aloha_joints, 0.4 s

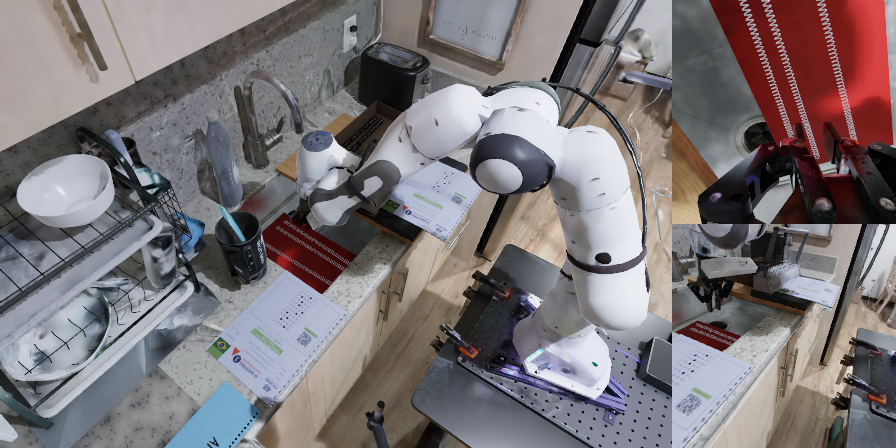R joints 14 33 -8 -108 -1 150 27, 673 71 150, 16 -5 -99, 34 94 1, 24. Camera 157 654 1074, 38 -52 -77, -81 -59 0
[0.249, 0.583, -0.140, -1.878, -0.023, 2.610, 0.476, 0.27]

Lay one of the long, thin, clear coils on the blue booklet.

[0.134, 0.683, -0.042, -2.017, -0.076, 2.944, 0.160, 0.27]
